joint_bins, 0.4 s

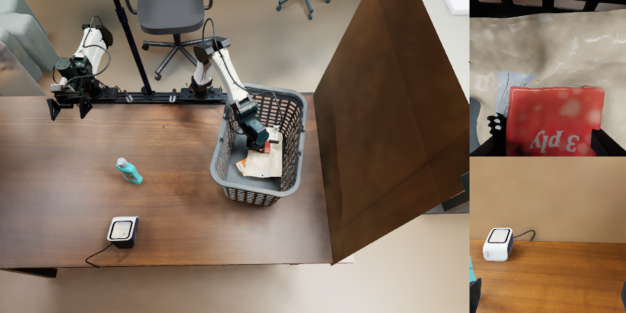R joints -4 0 1 1 -10 1, 246 -242 212, 100 9 1, 9 -100 -2, 104. L joints 34 108 75 -40 -19 -47, 307 523 88, 4 42 -91, 99 -10 0, 51. Camera 919 392 1192, -45 1 -89, 0 100 1

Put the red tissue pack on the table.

128 128 128 128 128 128 254 128 124 141 111 130 128 112
